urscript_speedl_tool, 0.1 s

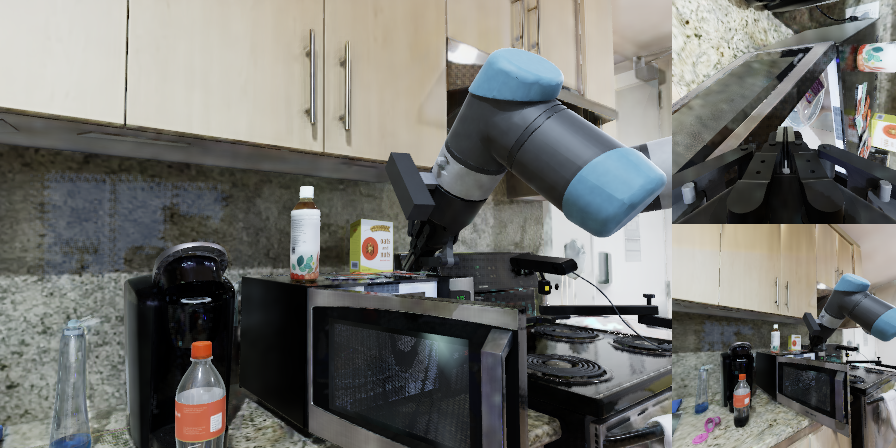R 115 21 601, -22 64 73, -19 -77 62, 1. Camera 365, 0 -5 100, 100 0 0

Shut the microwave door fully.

speedl(in_tool([0.055, -0.160, 0.036, 0.03, -0.03, 0.00]), a=5)
rq_move(255)
